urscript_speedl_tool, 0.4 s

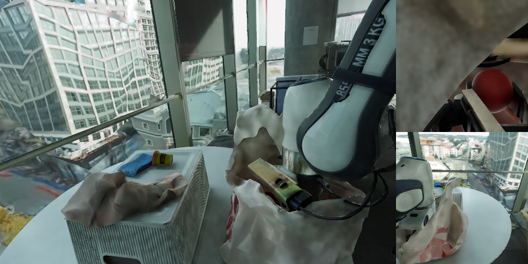R 198 410 385, -1 100 -4, -25 4 97, 43. Camera 470, -4 34 94, 99 11 0

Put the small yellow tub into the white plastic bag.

speedl(in_tool([0.002, 0.002, -0.002, -0.01, 0.00, 0.01]), a=5)
rq_move(87)
